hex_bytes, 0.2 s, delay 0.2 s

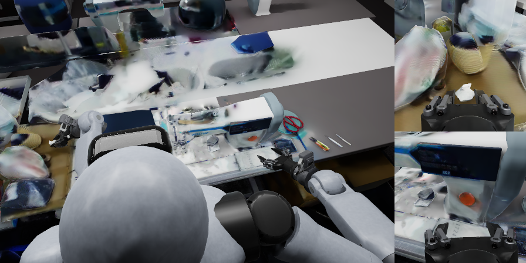R 294 851 464, -39 57 72, 88 0 47, 75. L -686 913 551, -83 55 0, 0 0 100, 37. Camera 951, 0 83 56, 100 0 0

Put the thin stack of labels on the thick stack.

8008008008008008002A66F37AD64066C7F290EFFF
